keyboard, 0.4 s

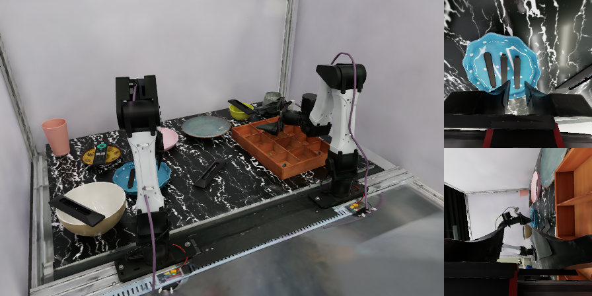R 143 553 1165, -94 1 33, 0 100 -2, 66. L -238 647 985, -5 96 29, 98 0 17, 31. Camera 705, 0 51 86, 100 0 0

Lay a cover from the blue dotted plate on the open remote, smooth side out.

L> f11 w1 x1
